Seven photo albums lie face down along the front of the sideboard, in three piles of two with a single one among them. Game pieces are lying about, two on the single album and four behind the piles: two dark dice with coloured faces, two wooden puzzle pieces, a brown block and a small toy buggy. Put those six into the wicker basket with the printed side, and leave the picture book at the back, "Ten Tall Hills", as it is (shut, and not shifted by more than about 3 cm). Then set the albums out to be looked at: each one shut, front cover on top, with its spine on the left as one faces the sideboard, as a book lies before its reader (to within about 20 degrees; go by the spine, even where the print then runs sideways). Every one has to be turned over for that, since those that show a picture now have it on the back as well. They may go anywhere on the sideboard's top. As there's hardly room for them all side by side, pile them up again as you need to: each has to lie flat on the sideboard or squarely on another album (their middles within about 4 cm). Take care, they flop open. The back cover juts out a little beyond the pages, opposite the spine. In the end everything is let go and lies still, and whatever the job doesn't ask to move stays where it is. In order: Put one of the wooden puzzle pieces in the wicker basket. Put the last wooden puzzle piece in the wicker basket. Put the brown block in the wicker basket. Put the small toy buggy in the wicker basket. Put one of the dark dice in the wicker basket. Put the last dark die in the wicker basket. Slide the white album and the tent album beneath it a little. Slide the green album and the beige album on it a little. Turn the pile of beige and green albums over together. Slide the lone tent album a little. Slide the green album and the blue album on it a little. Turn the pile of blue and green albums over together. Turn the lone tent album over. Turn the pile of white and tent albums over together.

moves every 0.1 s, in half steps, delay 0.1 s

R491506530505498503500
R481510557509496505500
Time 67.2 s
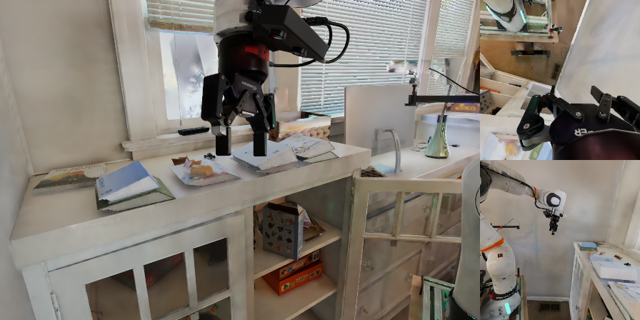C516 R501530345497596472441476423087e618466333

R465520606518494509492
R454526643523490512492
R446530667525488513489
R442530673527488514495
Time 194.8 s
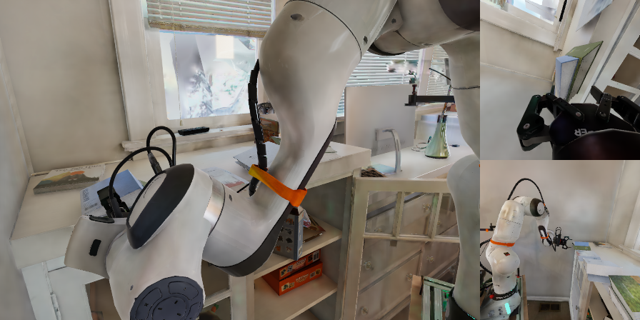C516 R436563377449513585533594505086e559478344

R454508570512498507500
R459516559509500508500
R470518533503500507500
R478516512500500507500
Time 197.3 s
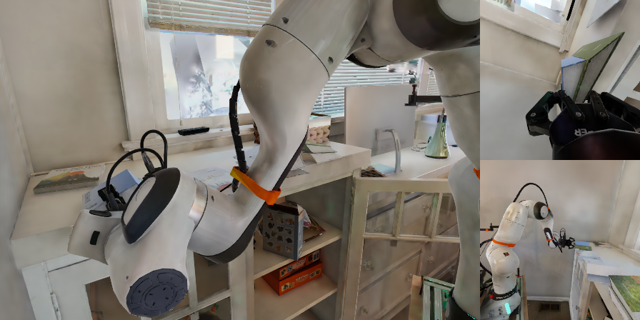C516 R429562389448505585532594513046e555481347

R490382513548490415490
R492402509540490428490
R490408508547488416490
R490420508551488409490
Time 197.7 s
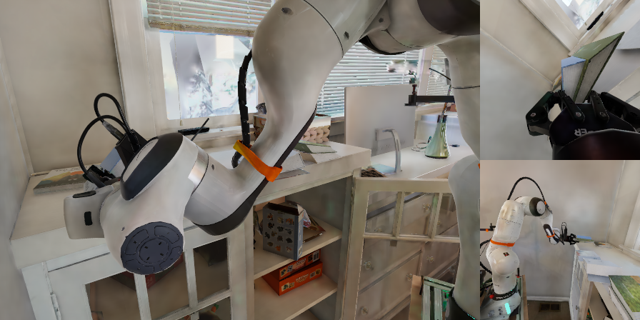C516 R428549391448506585561572532046e560477346

R491436506544488421490
R488436509549486413490
R488440509554486404490
R487448506543488423490
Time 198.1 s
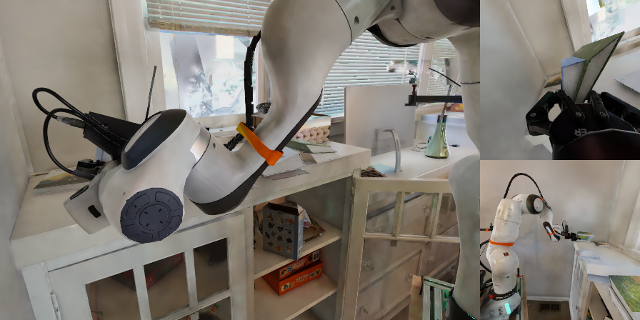C516 R427542393446508584582529549046e564475347

R486456508548486415490
R483464508555482403490
R482482510563478386490
R480494513569476378490
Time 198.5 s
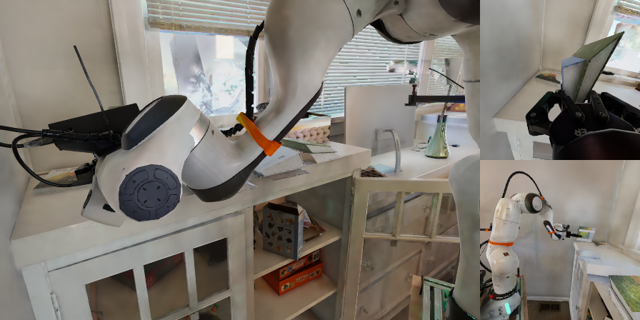C516 R426539395445510583580475555046e565474347

R480512513570474376490
R477526514572472375490
R475538513568472382490
R472546511564472389490
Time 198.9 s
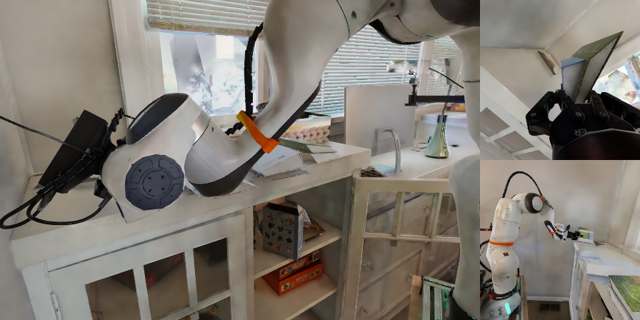C516 R425543398444515581538417541045e565475348

R472536506548476415490
R472524504534480437490
R474504500520486463490
R476490497510490480490
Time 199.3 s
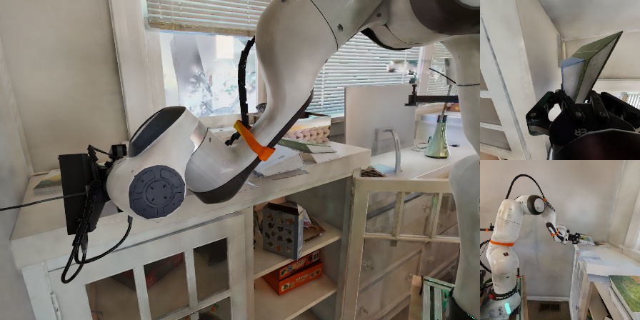C516 R424551400444520580494402520045e562476349

R477482495504494493490
R480480495502494497490
R480482495
R481484493
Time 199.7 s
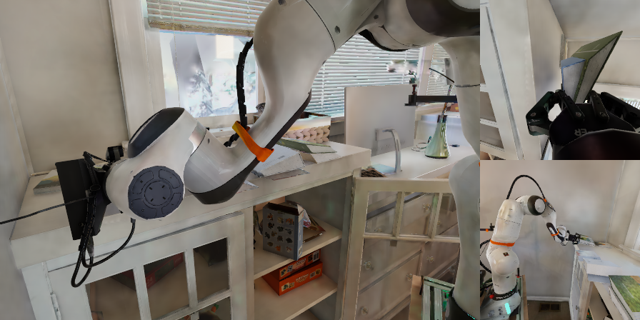C516 R424551400444521580488402517045e562477349

R484486495
R489490498
R494496499
hold
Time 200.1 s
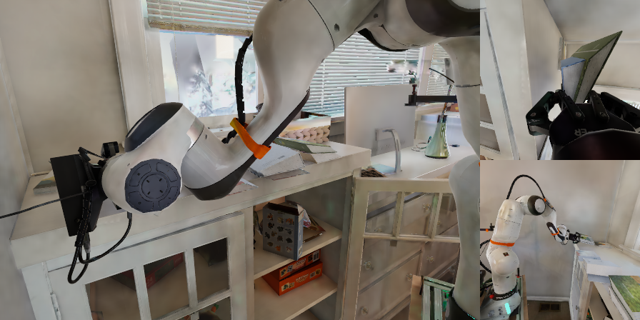C516 R422549400442521579487402516045e562477349

hold
hold
hold
hold
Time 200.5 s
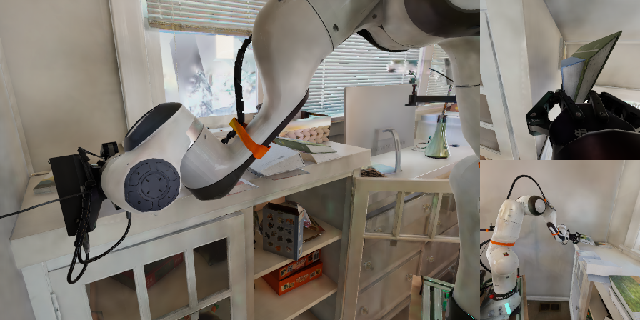C516 R421549400442521579487402517045e561477350

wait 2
R500508504
R497518508498500499490
R494534513
R491546515496500500490
R486540515492500497514
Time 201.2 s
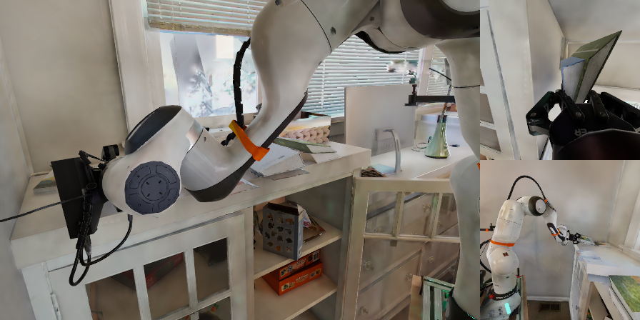C516 R421552401443522579486402517045e560478350

R484530514489500495500
R483518516482500491519
R485518517475500487514
R493522507474500484517
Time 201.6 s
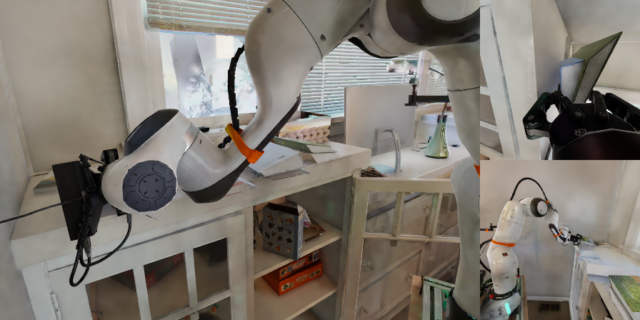C516 R419555403443527578483404521062e558479352

R500526500476500483512
R521528470482500487510
R539528444487500490500
R556524422491500495500
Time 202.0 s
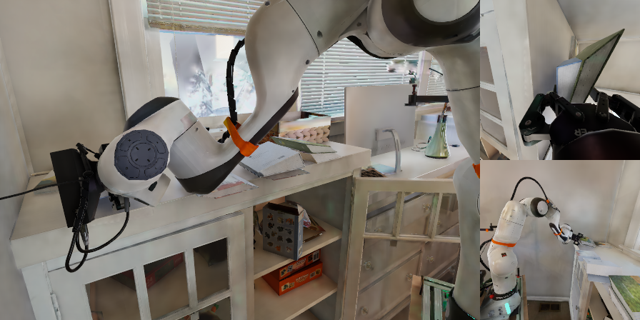C516 R418556404445537575478407530076e559479353

R575520413493502496500
R605514421488514516500
R633512434479528534500
R658514454468542560500
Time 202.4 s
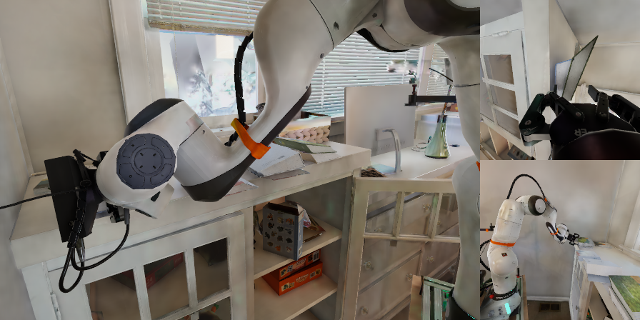C516 R424558392444539573480408534077e563476350

R636516474473536551500
R649518484466542566500
R646518496458544580500
R622516500463536567500
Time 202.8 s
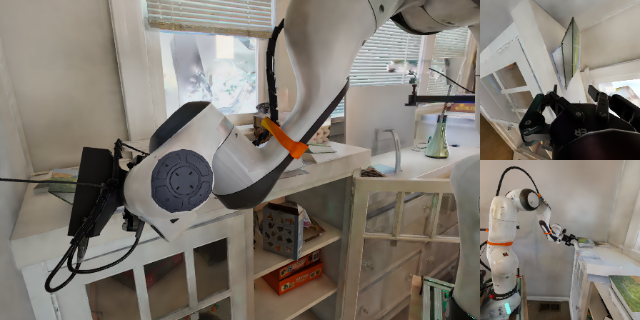C516 R439558388447536577514414549077e573471346

R626516505458540580500
R618514514451542587500
R602514514457536577500
R602516521453536584500
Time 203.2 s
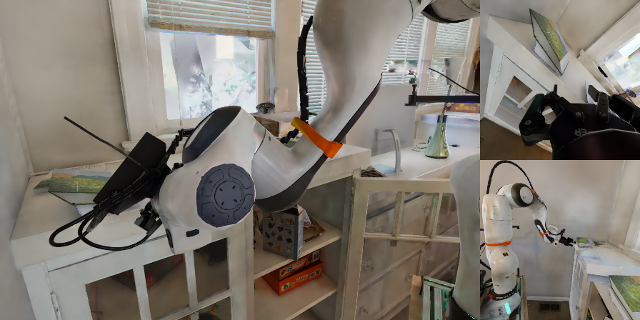C516 R452560389449533579554440559077e581468344

R583514521463528564500
R587516530455532576500
R572514524465526561500
R581518529456530574500
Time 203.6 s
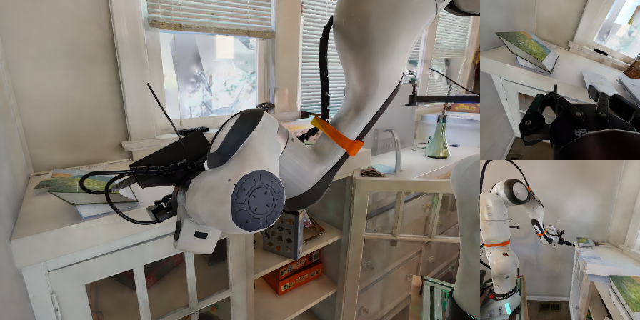C516 R461560392449530581578476558077e587466343

R569516522466524559500
R578520527457526577500
R583520530451528587500
R575520527458524575500
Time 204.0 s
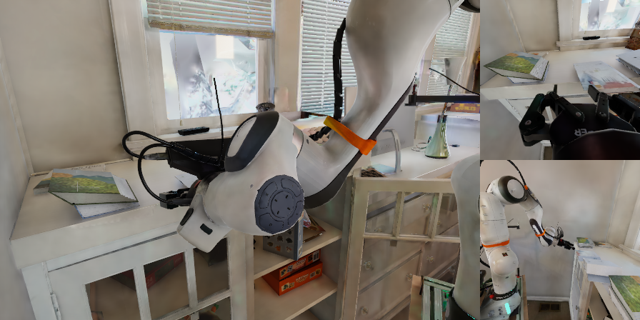C516 R467561395449528581586514549077e591466343

R580522531455524580492
R580522531452526593492
R585524534448528604488
R590526537446528610494
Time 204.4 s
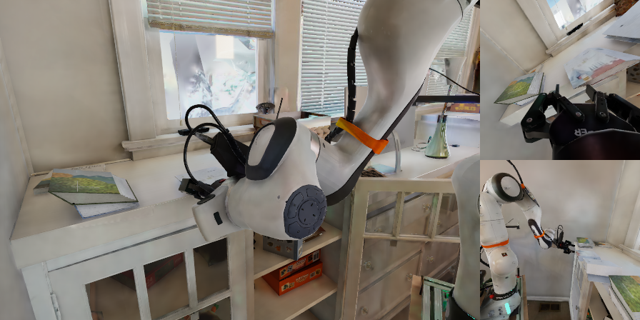C516 R474563400447524581575558531068e594465343

R589526534446528610491
R587524535447528608500
R573520526458522587495
R561516519468516567500
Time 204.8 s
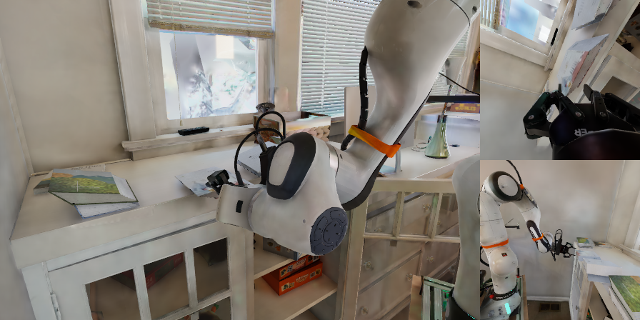C516 R483565405448517583536593504058e596465343

R548512511481510542500
R536510506488506523500
R531508503494504513500
R527506502496502507500
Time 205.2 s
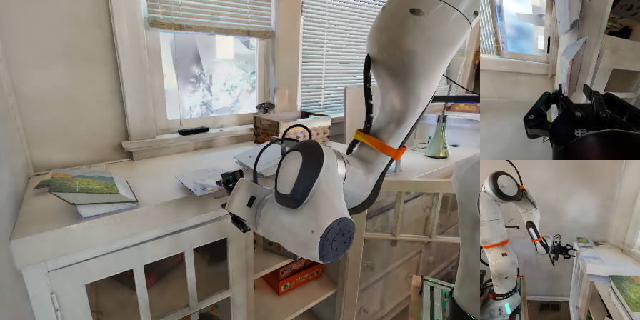C516 R486566407448514584516598493056e596465343

R528508501497502505500
R528508501497502505500
R523508500
R517504499
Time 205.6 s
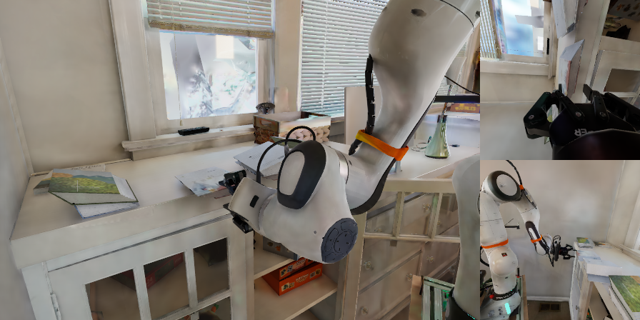C516 R488567407449514585514599492056e597465343

R507500497
R500498496
R498498496
hold
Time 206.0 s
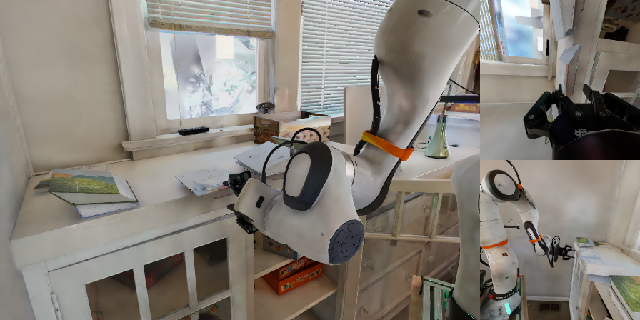C516 R490567407449514585513599491056e598465343

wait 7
R492504516
R486504531502500501500
R470504552507498504500
R458506568512498507500
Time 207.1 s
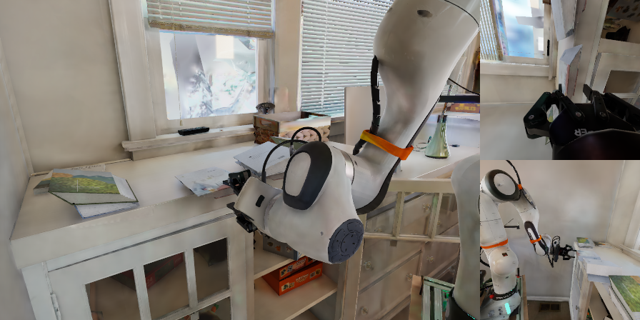C516 R490566408448513585512599493056e597465344

R456510567512500507492
R460514557509500505492
R468516537503500502494
R476514523
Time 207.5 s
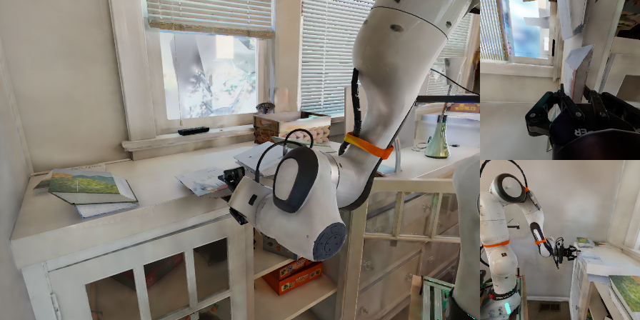C516 R486565416448506585509600499048e591466346

R484510514
R489508510
R492506509499500502460
R492508509499500502460
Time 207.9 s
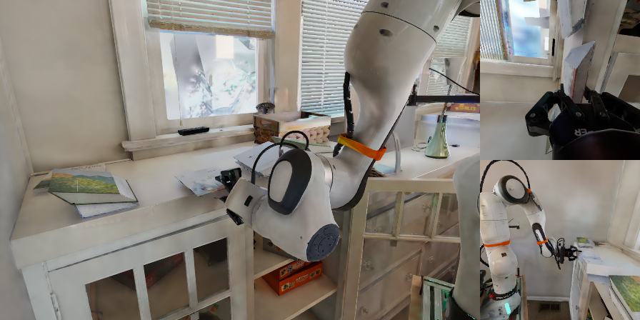C516 R484566417448505585509600499047e588466347

R493508507500500500460
R494506506500500500464
R494502501500500500473
R496502500500500500476
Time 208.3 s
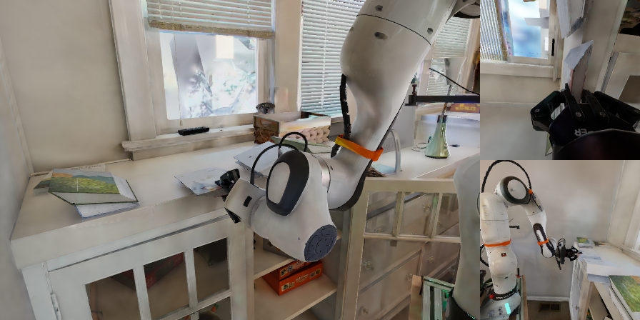C516 R483566419448505585508600499023e587466348

R498502499498500499476
R499502497498500499477
hold
hold
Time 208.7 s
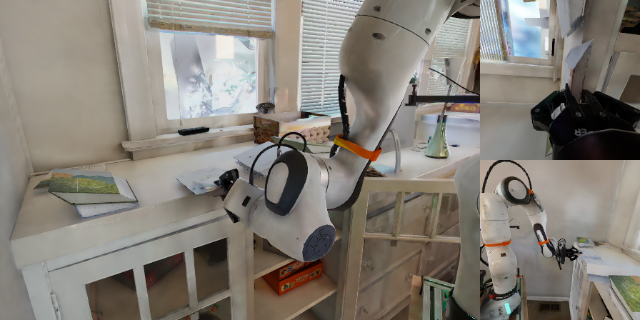C516 R483566419448505585508600499022e587466348

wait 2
R501488498
R500476500
R496452502505498484490
R492428505513498471490
R487408506532494440490
R485392509550492418490
